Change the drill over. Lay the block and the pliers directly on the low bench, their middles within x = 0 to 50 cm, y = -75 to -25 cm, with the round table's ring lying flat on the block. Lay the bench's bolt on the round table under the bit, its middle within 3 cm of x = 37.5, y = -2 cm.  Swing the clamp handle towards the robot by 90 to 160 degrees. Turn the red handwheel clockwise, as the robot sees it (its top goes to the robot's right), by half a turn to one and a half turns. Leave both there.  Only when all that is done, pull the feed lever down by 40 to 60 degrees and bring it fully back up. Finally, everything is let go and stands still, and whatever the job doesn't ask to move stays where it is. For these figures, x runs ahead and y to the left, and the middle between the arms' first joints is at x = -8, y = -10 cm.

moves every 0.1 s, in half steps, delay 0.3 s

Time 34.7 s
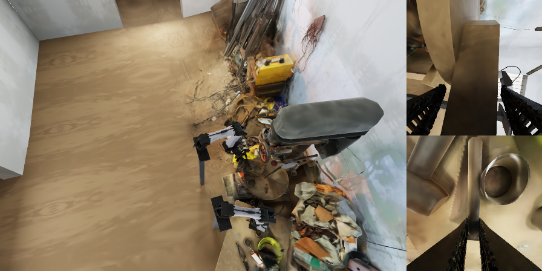C561 R602963287510599497459501409019 L586895397556516419513401489094

R541404495488500476490 L501500504500500500460
R530406493488500476490 L502500502500500500460
R528402492488500476490 L502500502500500500460
R526398492488500474490 L500490502500498502460
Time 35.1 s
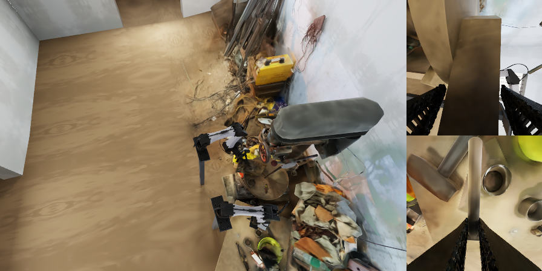C561 R603951288514599496460502408019 L586895397556516419512401489075

R528398492486502473490 L500478502500498502460
R530398493486502471490 L504466503502498502460
R532396493486502471490 L506456503
R532396491489502470490 L507448505
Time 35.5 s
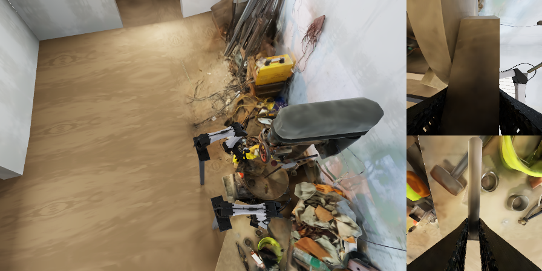C561 R601937289519598493461501408019 L586894397556515419510401489066

R532396489489502470490 L511448506500500502460
R534396489489504470490 L511452506500500500460
R536394490489504468490 L515448505499502496460
R538392490489504468490 L517446505499504494460
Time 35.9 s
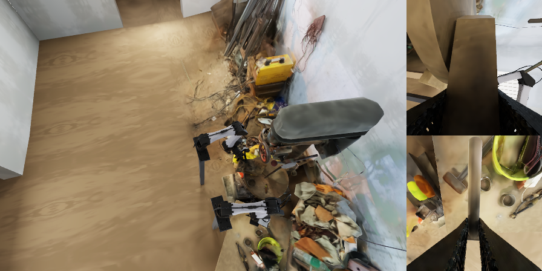C561 R600923289525597491462501408019 L585890396557517420514402489062

R540392488491504466490 L519448505499504492490
R545392487491506466490 L519450505497506491490
R547392487494506465490 L521454506498506489490
R542420489493506470490 L521454506498506488490
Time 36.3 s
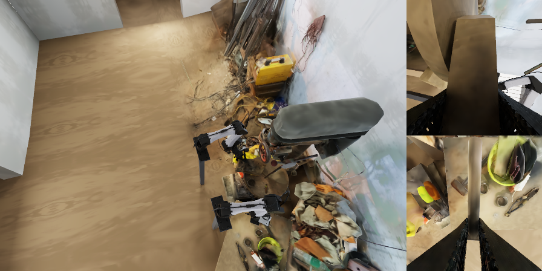C561 R600908290532594489462503408019 L584889396558519421517402488062

R543418487495508469490 L521454506498506488490
R535416485497510471490 L521454506498506488490
R539396484499510467490 L520456503498506488490
R541414484497510469490 L518460503500506486490
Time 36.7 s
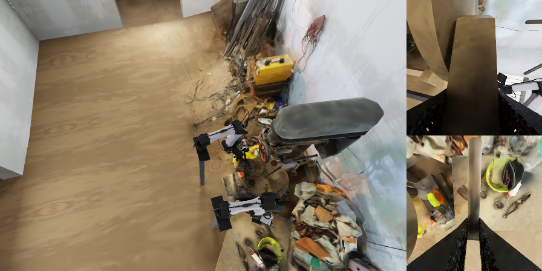C561 R602896289539591489461506408019 L584889396558520421517402488062

R544420479505514472490 L514466502501506484490
R543424473512520478490 L510470500503508482490
R538422468515522480490 L506476499503508484490
R558436465523526483490 L503478496503508484490
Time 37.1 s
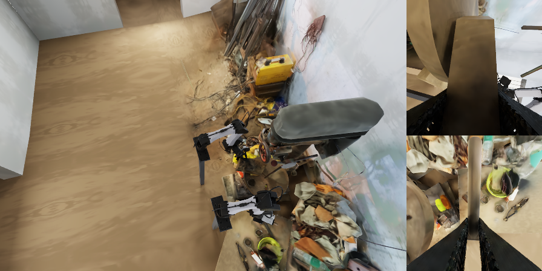C561 R605884289548587489459511409019 L586887397558520421520403490061

R570460467532528489490 L499484496502508486490
R583488463539530496490 L497490495502506488490
R593500463541532499490 L498492498502504490490
R586516467538530502490 L500494498501502492490
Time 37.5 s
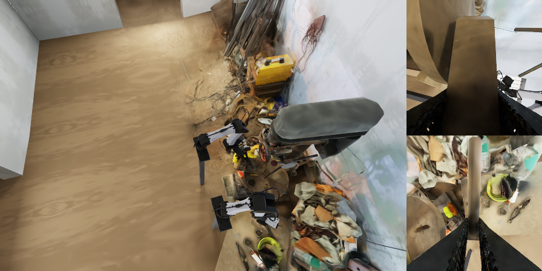C561 R611875284550586492448522417019 L587885397557518420518402490061

R562536478537524508490
R539544484533520511490
R519534493523514508490 L500504502
R524524492519512505490 L500506502
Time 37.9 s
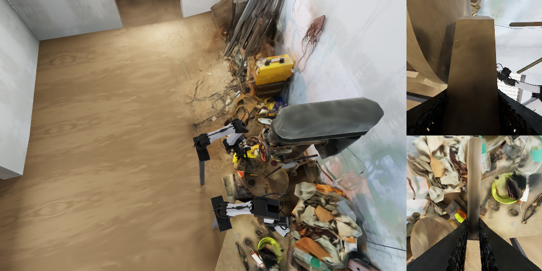C561 R626875277550587499436536432019 L586883397556516419513401489061

R530518491516510503490 L500506500
R539518486514510500490 L500506500
R535518483512510498490 L500506500
R529520486510508500490 L500506502
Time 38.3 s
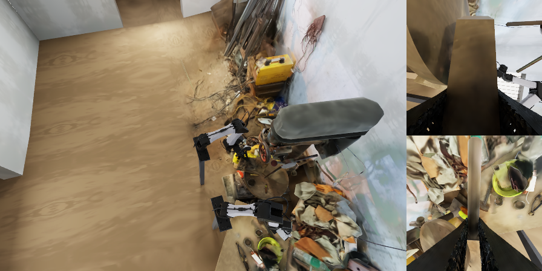C561 R627879276543590505428537441019 L587883397556516419512401489061

R524520488510508500490 L500506500
R526520488510506500490 L500506500
R528518488511506498490 L500506500
R524516490509506497490 L500506502
